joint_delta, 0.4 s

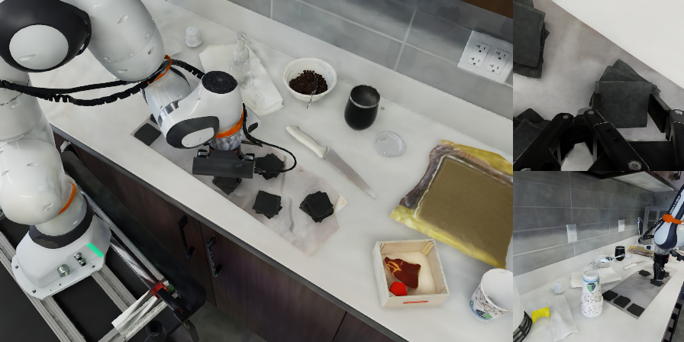R joints -22 6 4 -158 -1 164 -58, 368 -115 20, 0 0 -100, -65 76 0, 49. Camera -50 -661 1043, 39 41 -82, 72 -69 0

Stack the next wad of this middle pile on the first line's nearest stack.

R520437526466512474623459
